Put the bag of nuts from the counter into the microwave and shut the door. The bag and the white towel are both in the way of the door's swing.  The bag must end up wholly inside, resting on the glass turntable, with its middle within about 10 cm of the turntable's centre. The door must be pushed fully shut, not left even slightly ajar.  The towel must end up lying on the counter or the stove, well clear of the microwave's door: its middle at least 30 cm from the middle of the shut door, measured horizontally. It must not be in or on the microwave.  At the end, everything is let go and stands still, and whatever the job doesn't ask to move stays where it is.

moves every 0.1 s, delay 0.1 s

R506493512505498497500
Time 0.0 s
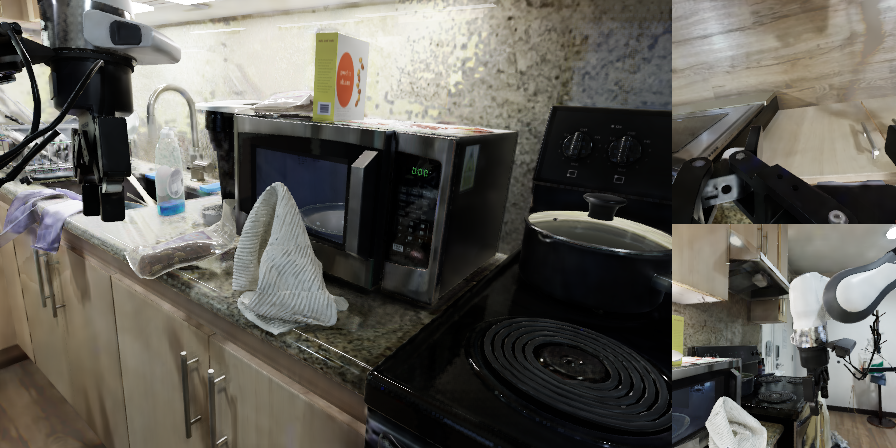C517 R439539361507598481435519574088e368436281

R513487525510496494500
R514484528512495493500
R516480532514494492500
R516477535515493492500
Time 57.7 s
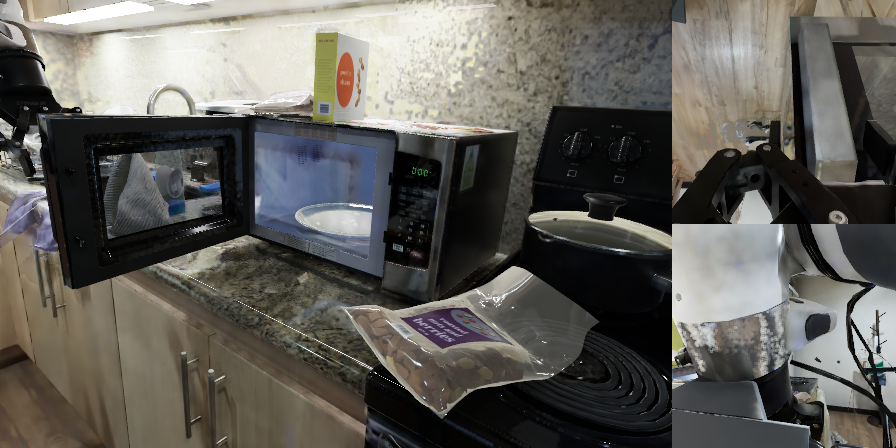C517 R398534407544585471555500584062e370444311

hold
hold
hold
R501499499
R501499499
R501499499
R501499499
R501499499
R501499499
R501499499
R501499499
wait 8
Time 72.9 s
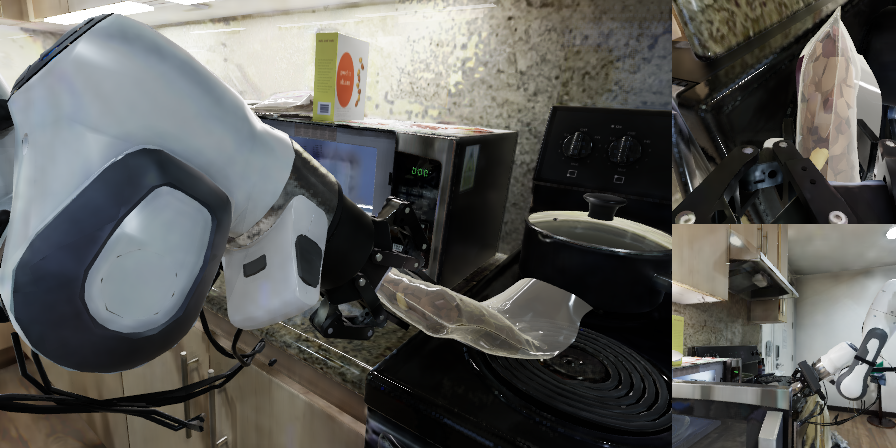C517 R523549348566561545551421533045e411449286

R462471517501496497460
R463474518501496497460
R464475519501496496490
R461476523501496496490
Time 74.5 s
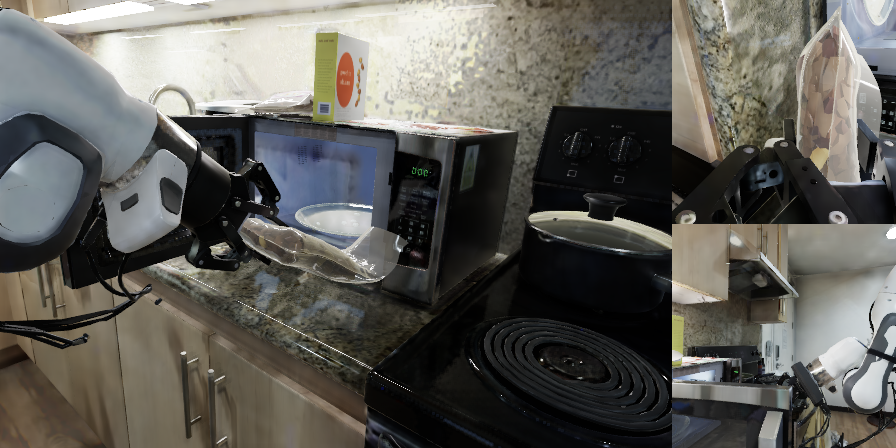C517 R484548380553562558545422543044e395442292

R473478516500496494490
R476479520501496494490
R479479523501496493490
R479480529501496493490
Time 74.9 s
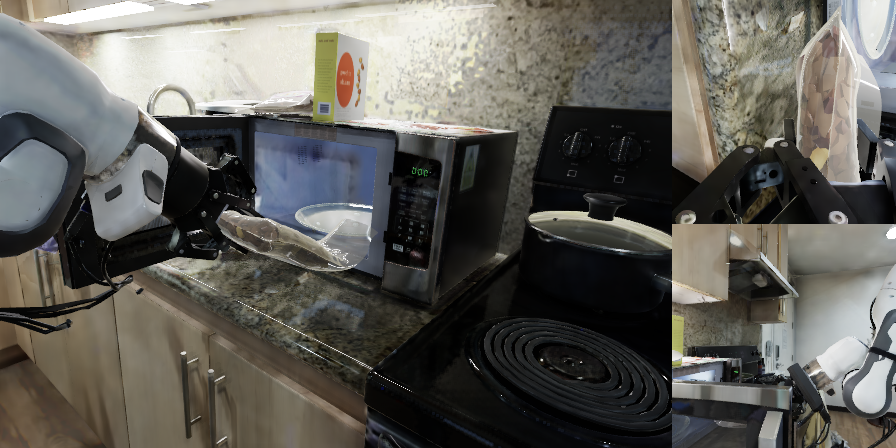C517 R475548388549562561543422545044e392442294

R484481524501497493490
R491483530501497494490
R500484536502497494490
R506486543502497494490
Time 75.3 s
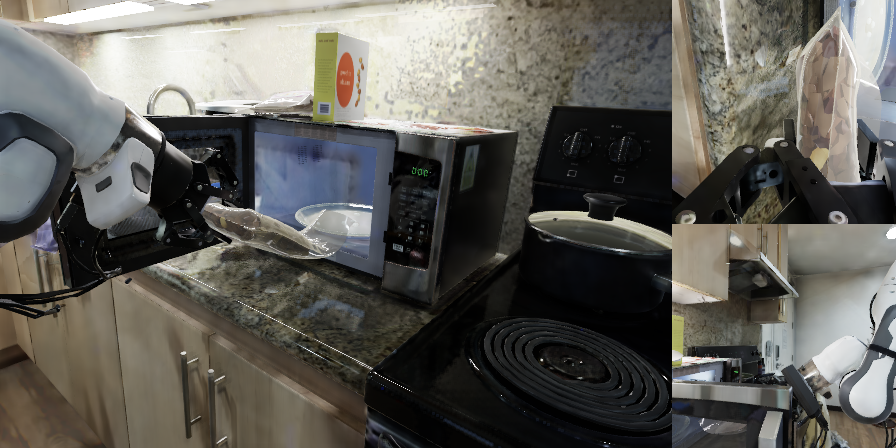C517 R468547396548561563540421546044e391442297

R508486536501498494490
R513488538501498494490
R517489541501499494490
R521489545501499494490
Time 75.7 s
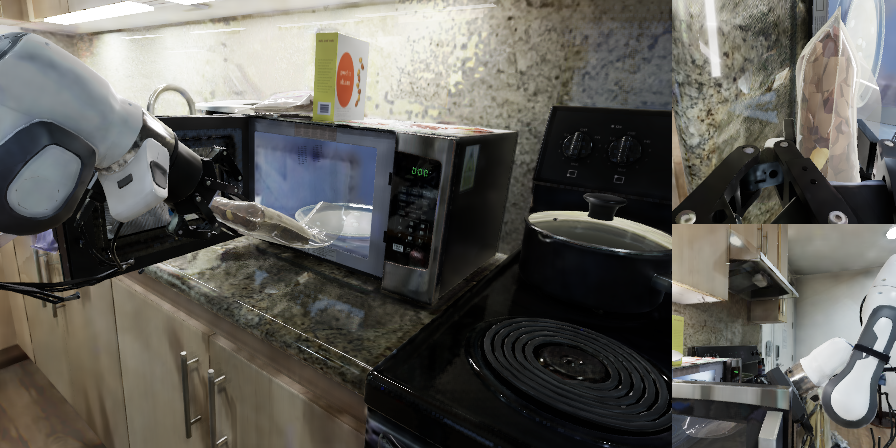C517 R467548408547560565538420546044e394445303

R519488537501499495490e512513518
R522488538501499495490
R525488539501500495490
R528488543501500494490
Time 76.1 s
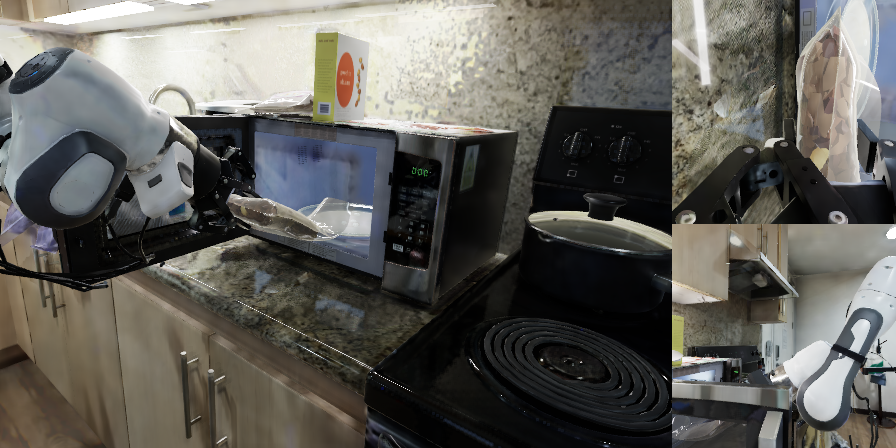C517 R471549419546559566537419546044e399450309

R523487536501500495490
R525487538501499495490
R528488538501500495490
R533487541501500494490
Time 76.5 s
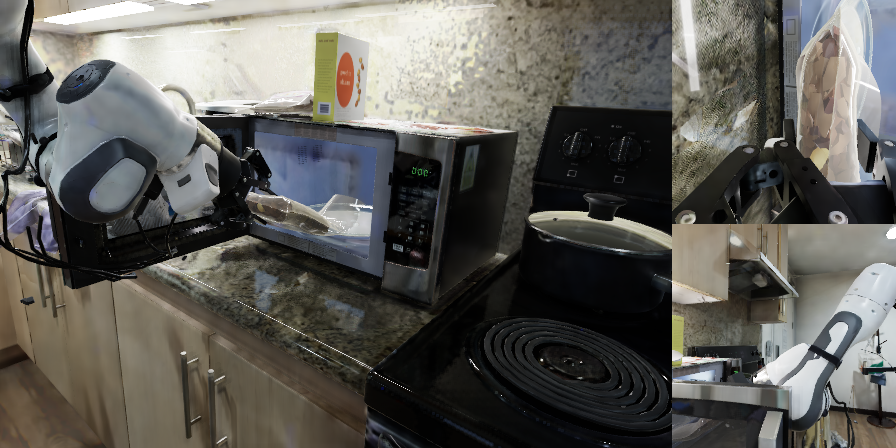C517 R475550430546558567537419545044e402455316

R529486534501500494490
R529486536501500494490
R532486537501500495490
R535485541501500495490
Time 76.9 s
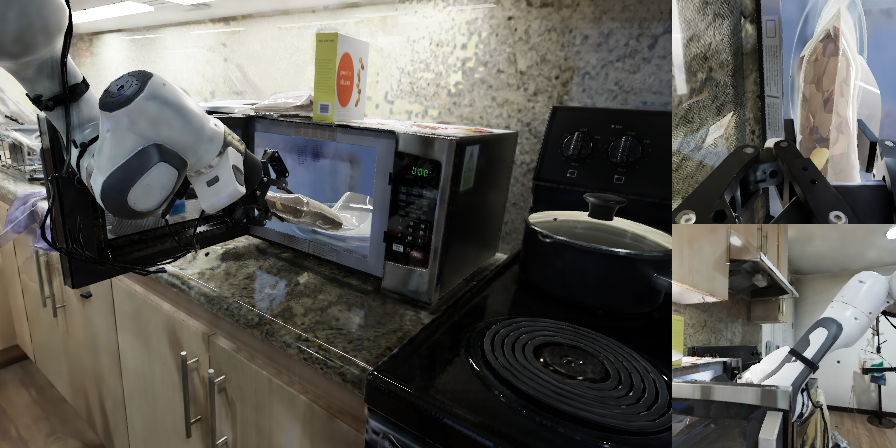C517 R482551439547557568536418545044e405462322

R530484535501500495490
R531485536501500495490
R531488538501500495490
R533488541501500495490
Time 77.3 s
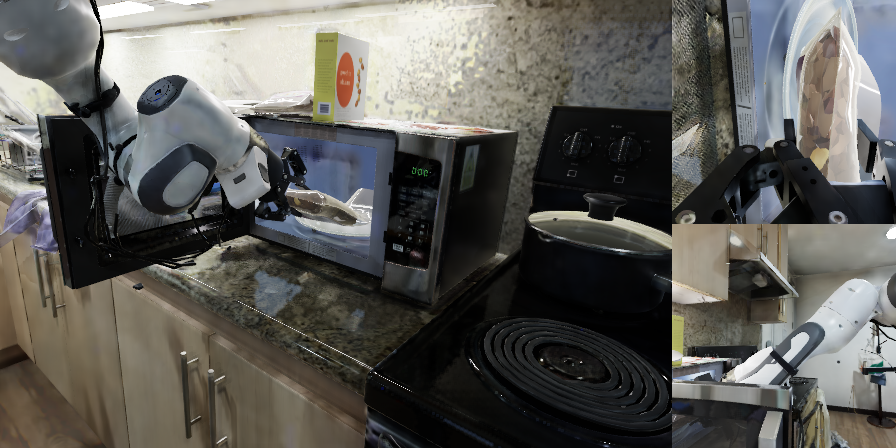C517 R489552449547556568535417544044e407469328

R529487536501500495490
R527488534501500495490
R524488531501500496490
R522488529502500496490
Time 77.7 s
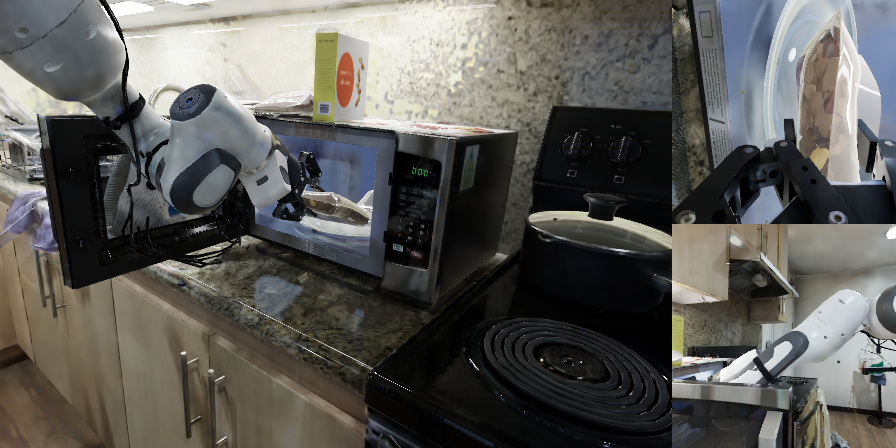C517 R496554457548557567535418545044e408478334

R520488526502500496490
R516488520502500497490
R513491515
R509494511500500499490
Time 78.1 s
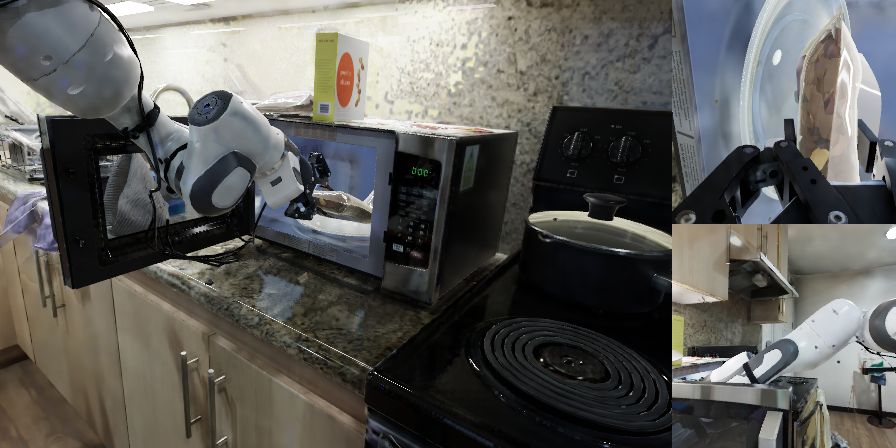C517 R500555463548555568533417544044e409485338

R507497509
R506499507
R504502506499501500490
R504504505
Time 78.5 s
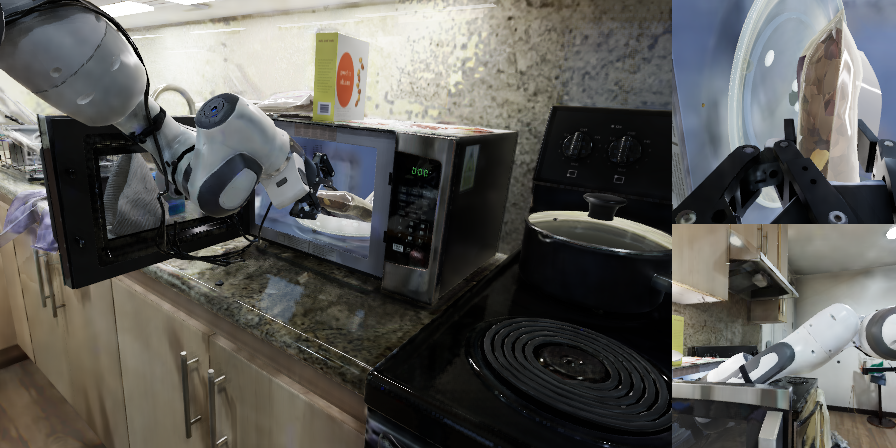C517 R502555465549555568532416544044e409488339

R502505504
R501504503
R500504501
R500504500
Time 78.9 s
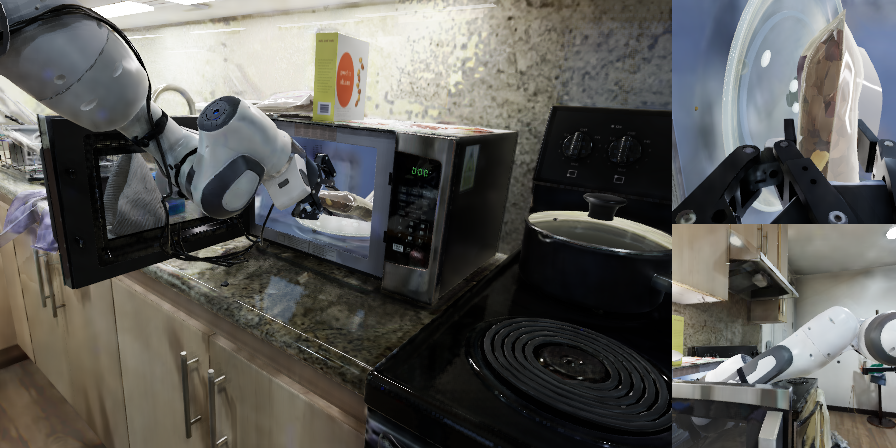C517 R503555466549554568532416543044e409490340

R500504500
R499503500497500501527
R499503499497500501527
R499504499498499501527
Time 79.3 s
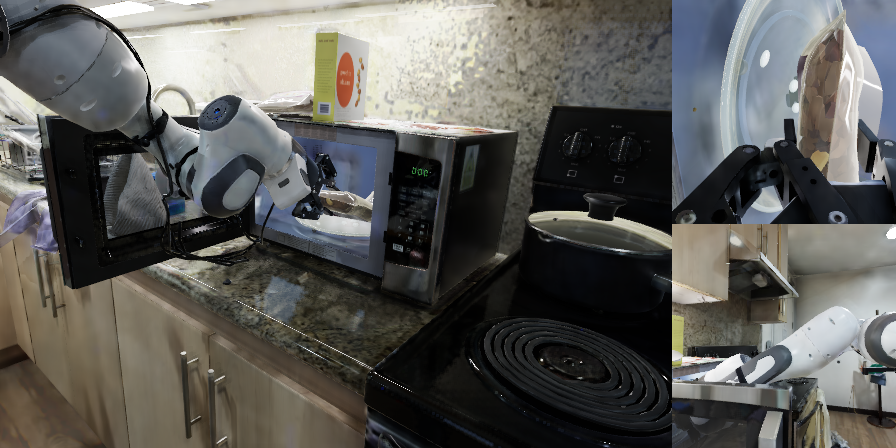C517 R503556467549555568533417544048e408491341

R500500500499499500519
R502494500501500499509
R502490500
R502492500
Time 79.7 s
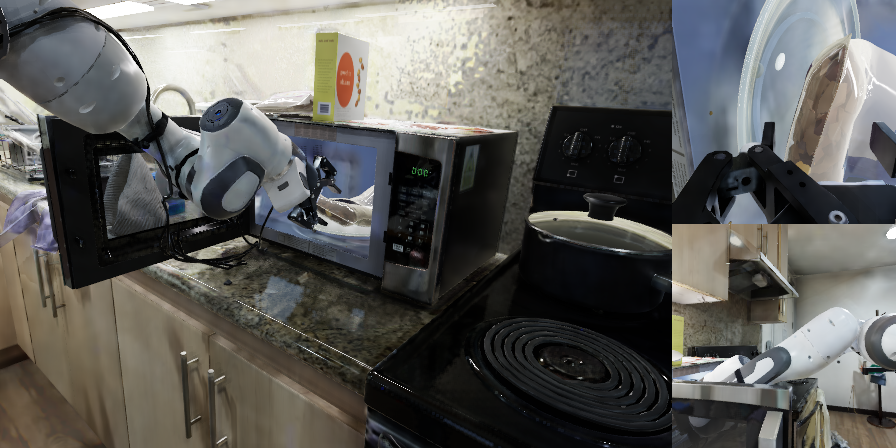C517 R503558467548557567534418546070e408491341

R501494499
R501495499
R500496499
R500496499
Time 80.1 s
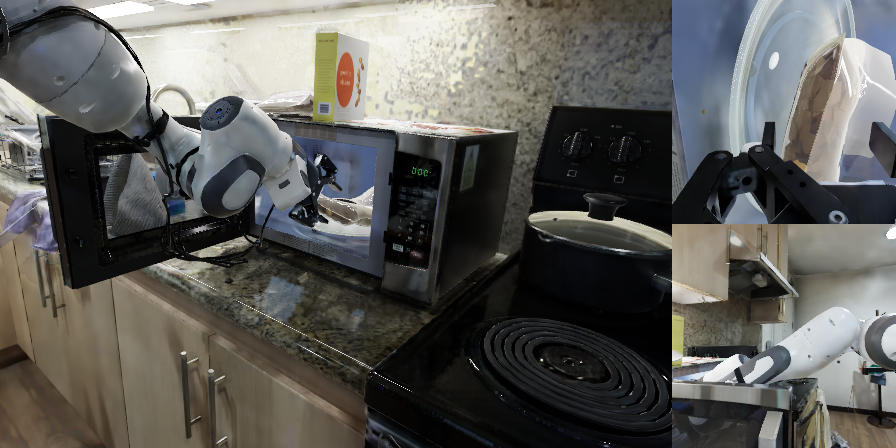C517 R503557467548556567533417545070e408491341

R500497499
R500498498
hold
hold
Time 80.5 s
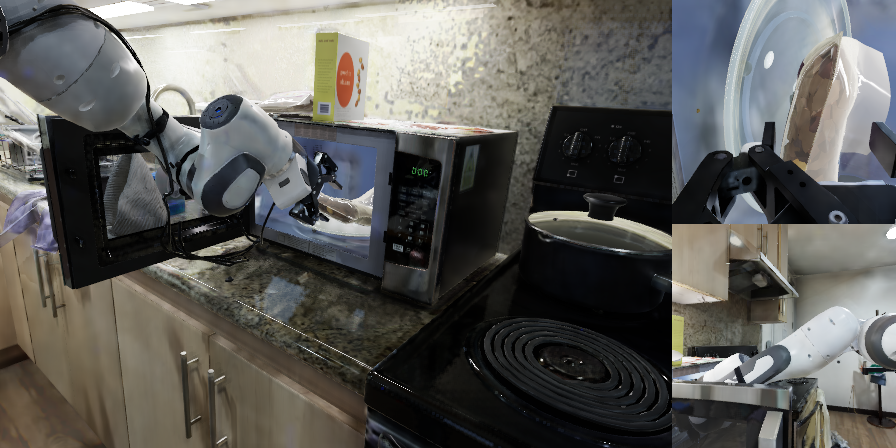C517 R503556467549556567533417545070e408491341

R499501498
R498501499
R498501499
R498501499
R498501499
R498501499
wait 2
